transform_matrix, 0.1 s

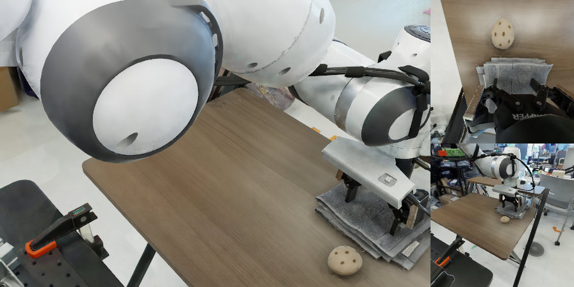R 749 -101 19, -2 1 -100, 0 100 1, 88. Camera 189 -354 629, 50 60 -63, 77 -64 0
matrix: -1.000 0.004 -0.015 0.749 0.004 1.000 0.013 -0.101 0.016 0.013 -1.000 0.019; gripper: 0.088

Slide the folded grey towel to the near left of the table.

matrix: -1.000 0.004 0.002 0.754 0.004 1.000 0.005 -0.065 -0.002 0.005 -1.000 0.008; gripper: 0.089
